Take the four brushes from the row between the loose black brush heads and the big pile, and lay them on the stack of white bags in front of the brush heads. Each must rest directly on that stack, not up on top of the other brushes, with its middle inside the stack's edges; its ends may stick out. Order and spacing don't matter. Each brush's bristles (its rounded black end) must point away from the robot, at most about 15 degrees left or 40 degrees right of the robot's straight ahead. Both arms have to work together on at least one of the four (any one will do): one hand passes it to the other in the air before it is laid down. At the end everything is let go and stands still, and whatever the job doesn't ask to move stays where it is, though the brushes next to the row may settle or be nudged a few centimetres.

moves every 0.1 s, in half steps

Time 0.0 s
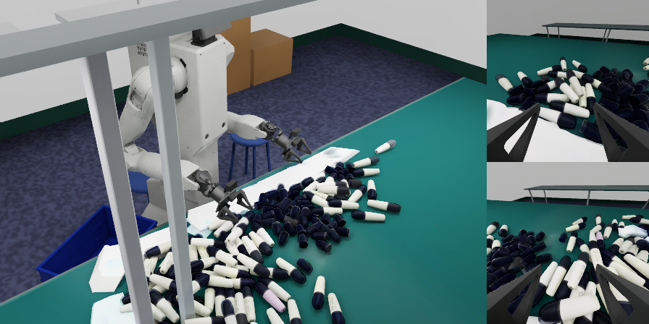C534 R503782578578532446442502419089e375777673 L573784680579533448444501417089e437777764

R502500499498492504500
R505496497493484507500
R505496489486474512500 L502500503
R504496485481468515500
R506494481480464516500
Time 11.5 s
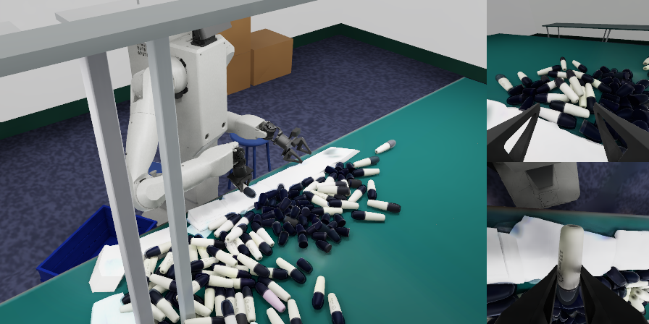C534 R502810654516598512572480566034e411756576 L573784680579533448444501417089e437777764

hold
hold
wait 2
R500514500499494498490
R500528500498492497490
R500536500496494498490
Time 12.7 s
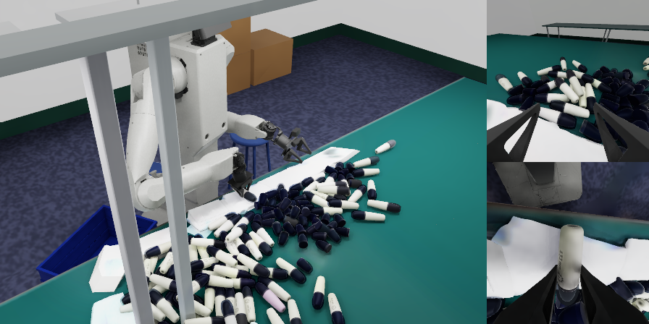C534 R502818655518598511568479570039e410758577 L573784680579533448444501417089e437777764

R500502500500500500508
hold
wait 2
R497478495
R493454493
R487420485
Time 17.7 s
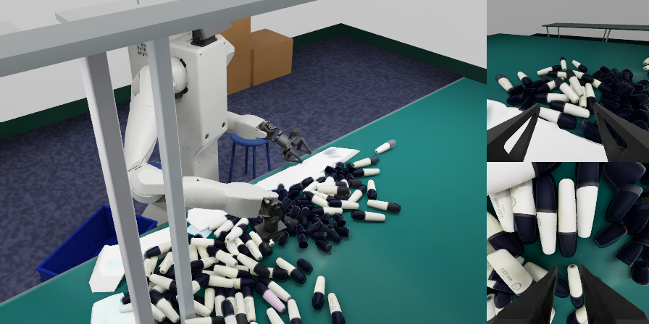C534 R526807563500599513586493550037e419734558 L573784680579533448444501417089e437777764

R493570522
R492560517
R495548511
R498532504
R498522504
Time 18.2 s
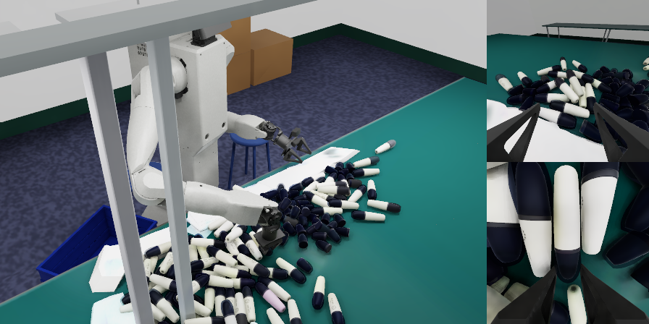C534 R525818566499599513586494550037e420738561 L573784680579533448444501417089e437777764

R498512504501500502476
R498506504499500503476
R497504502499500503485
R498504504500500500490
R498504504500500500490
R497504502501500502490
R496478501
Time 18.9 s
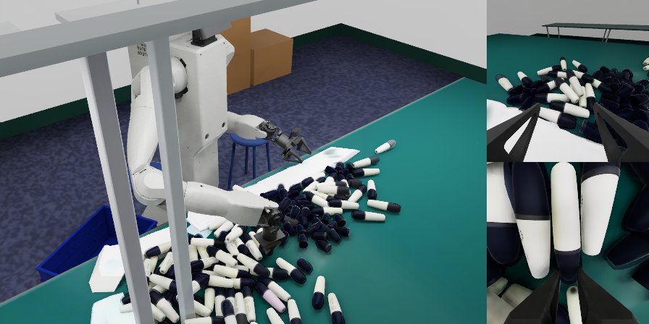C534 R525819566498599514586494550024e420738561 L573784680579533448444501417089e437777764

R497452502
R498412501
R503382501
R499378523498498494490
R489394551499496491490
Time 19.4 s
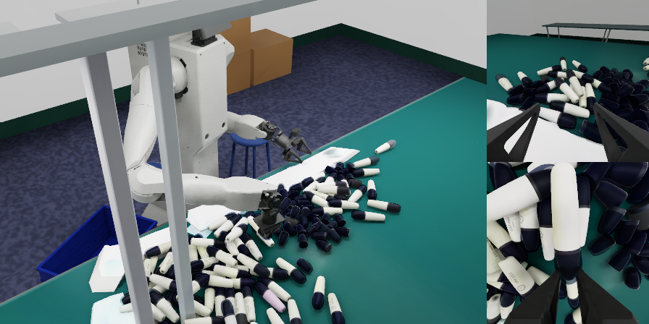C534 R524798571499599514586494551024e417733558 L573784680579533448444501417089e437777764

R478442575503494493490
R471482575503492498490
R471498575503492498490
R478500549
R482498551503496498490
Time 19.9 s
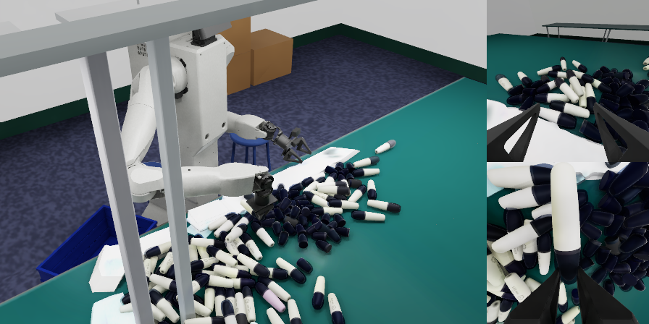C534 R518794588500599516582491556024e412732557 L573784680579533448444501417089e437777764

R481496557502496496490
R476498565502496496490
R483496553502496496490
R482498551502496496490
R480498560502494496490
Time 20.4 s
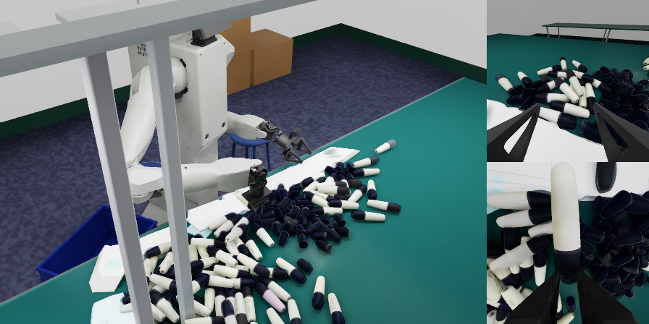C534 R514793600503599517580488559024e409733558 L573784680579533448444501417089e437777764

R477498573505494497490
R483500553503496498490
R483498550502496496490
R482496558502494496490
R477496576504492495490
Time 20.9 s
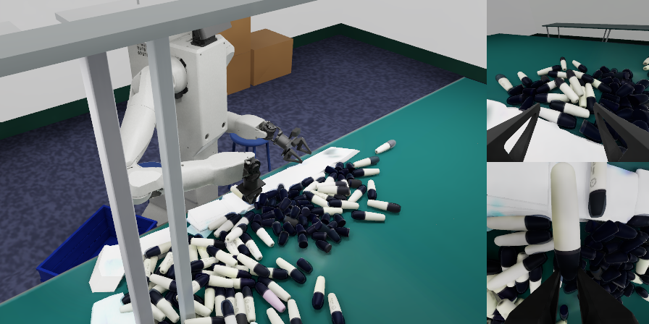C534 R509793614504598519577485562024e408735559 L573784680579533448444501417089e437777764

R485498556503496498490
R484502555503496498490
R481502561502494496490
R478504571504494495490
R482502558505496497490
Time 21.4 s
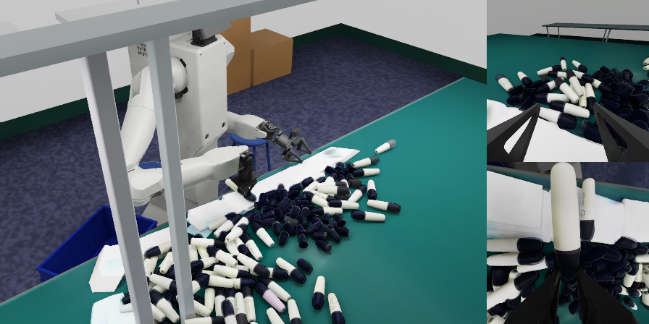C534 R504795629505598521574482565024e408739562 L573784680579533448444501417089e437777764

R487522548503496498490
R489538541
R489540544503496498490
R489526537
R496524512
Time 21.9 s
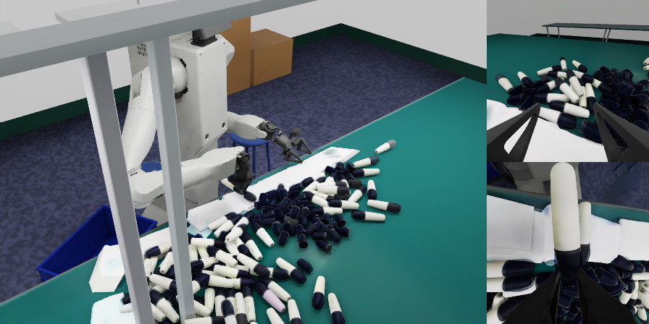C534 R500802639505597524571480567024e407744565 L573784680579533448444501417089e437777764

R502528499
R503530498
R500524500
R498520504
R501516502
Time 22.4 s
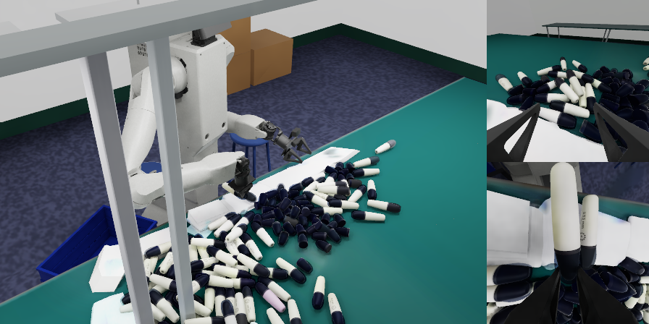C534 R501808638506597523572480567024e407746566 L573784680579533448444501417089e437777764

R501514502
R501514502
R501514502
R501510502
R501504502
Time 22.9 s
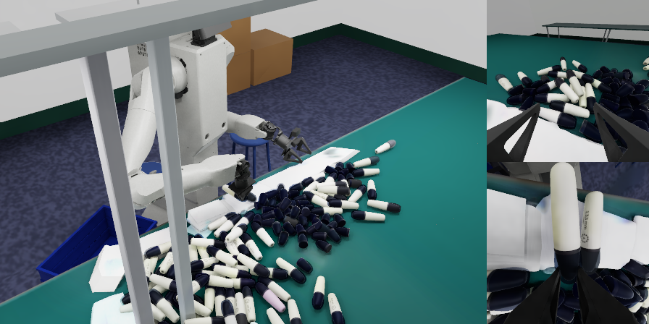C534 R501811638506597523572480566024e407747567 L573784680579533448444501417089e437777764

hold
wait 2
R501510497499504498490
R500522493499508498490
R498526494500510500490
R497526495501508502490
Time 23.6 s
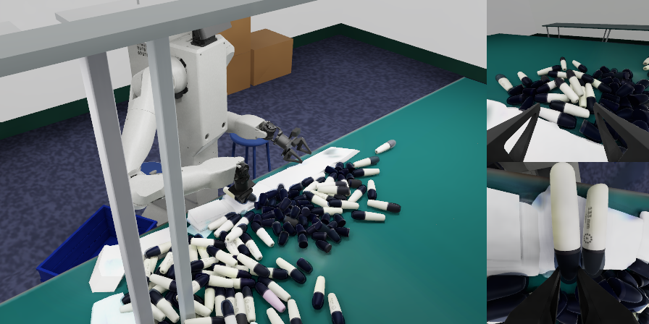C534 R501814638508597523574479564024e406748568 L573784680579533448444501417089e437777764

R499518498
R500514500
R501506502500500500519
R501502502500500500519
R501500502500500500513
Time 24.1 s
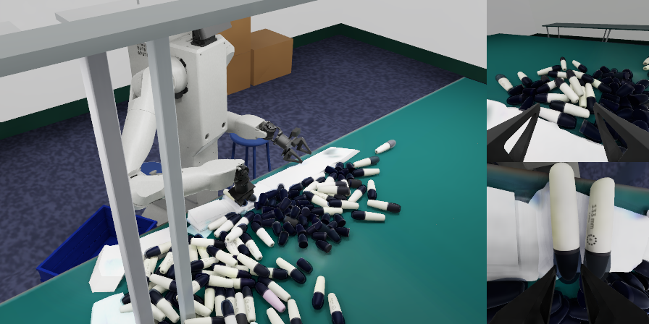C534 R501817638508597523575479563040e405748569 L573784680579533448444501417089e437777764

hold
hold
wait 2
R498476494
R497452488
R497420471
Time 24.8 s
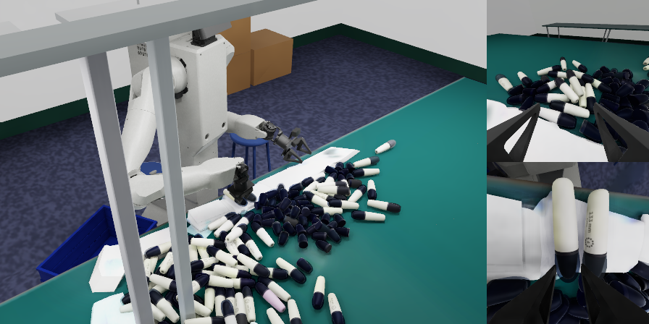C534 R500812638506597524575479563040e405747568 L573784680579533448444501417089e437777764

R505396453
R517416436494504499500
R524444433494506502500
R525462437497504502500
R529478437498504504500e506488491
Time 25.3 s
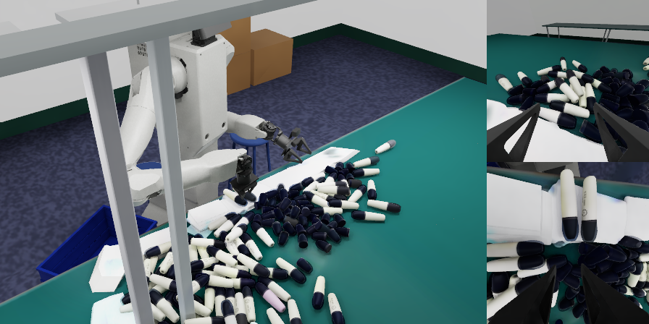C534 R504796625506597522577481562040e405739561 L573784680579533448444501417089e437777764

R532488430496506505500e508492494
R535496428496506505500
R533498431498506504500
R535498430496506505500
R538496428495506503500
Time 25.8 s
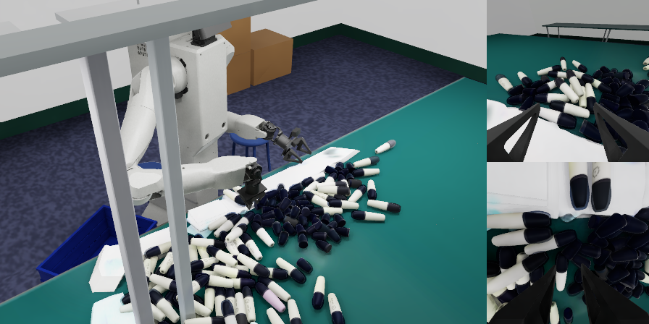C534 R511797607502598518581487558040e408737560 L573784680579533448444501417089e437777764

R542494430497506502500
R540494431497506502500
R538496431496504505500
R539500433496504505500
R540504434497506502500
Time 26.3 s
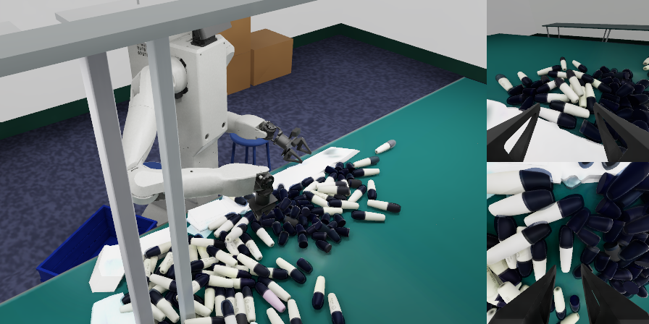C534 R520798591499599515583492555040e414735559 L573784680579533448444501417089e437777764

R536506442497506502500
R524502460e523486491
R516514477e518490495
R512520485
R508524490
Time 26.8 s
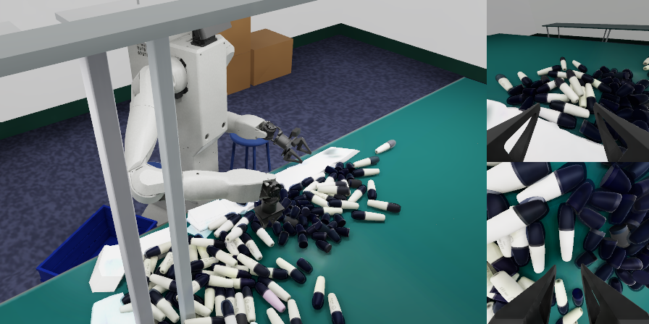C534 R525800582499599514585493553040e419734559 L573784680579533448444501417089e437777764

R504526492499502503500
R502524496
R503518498
R503516498
R502516496
